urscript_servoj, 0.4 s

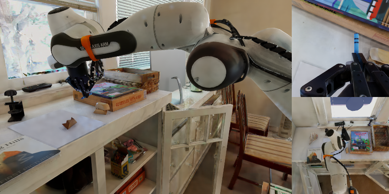R joints 22 45 -19 -51 -11 104 -100, 799 61 82, 21 -38 -90, -93 -36 -7, 7. Camera 146 558 303, 54 -79 -29, -82 -57 0
servoj([0.3785, 0.7864, -0.3370, -0.8879, -0.1876, 1.8212, -1.7473])
rq_move(235)

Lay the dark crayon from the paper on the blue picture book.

servoj([0.3451, 0.7405, -0.3962, -0.8970, -0.1818, 1.7445, -1.5567])
rq_move(255)
